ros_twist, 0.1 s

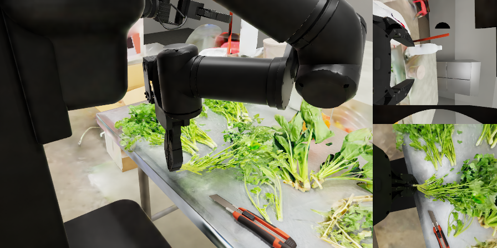R 121 -79 38, 1 -1 -100, -19 -98 0, 6. L 569 283 291, 96 -13 -27, -14 -99 0, 108. Camera -194 -614 496, 48 73 -48, 84 -55 0

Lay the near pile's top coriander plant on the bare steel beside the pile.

right_twist: {linear: {x: -0.015, y: -0.004, z: -0.038}, angular: {x: 0.00, y: 0.05, z: -0.02}}
right_gripper: {position: 0.002}
left_twist: {linear: {x: 0.000, y: 0.000, z: 0.000}, angular: {x: 0.00, y: 0.00, z: 0.00}}
left_gripper: {position: 0.108}
